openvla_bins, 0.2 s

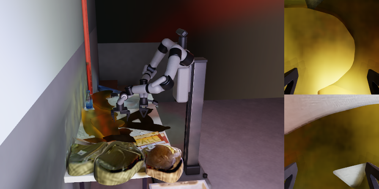R 11 146 1911, 0 94 33, 0 33 -94, 89. L -156 188 1832, 1 94 34, 98 -7 16, 89. Camera 840, 0 -94 -34

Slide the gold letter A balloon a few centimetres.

129 131 130 128 128 128 205 129 129 129 128 128 128 190
